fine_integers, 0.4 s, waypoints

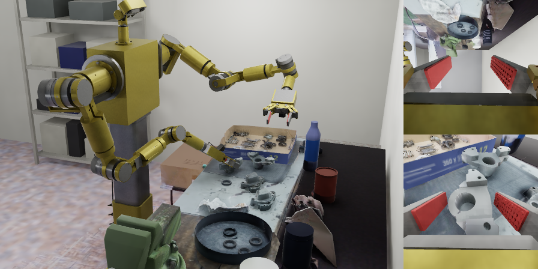R 411 187 33, 45 67 -59, 83 -56 1, 80. L 632 47 300, 4 -94 -33, 100 4 0, 70. Camera 947 -1674 879, -32 88 -34, 94 34 0
41073,18708,3256,-21902,-11696,-11091,8038,63223,4729,30007,14195,14715,-10035,6976

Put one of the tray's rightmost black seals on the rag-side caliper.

41110,18599,4352,-21939,-11676,-11062,8268,63227,4730,30015,14217,14702,-10058,7212
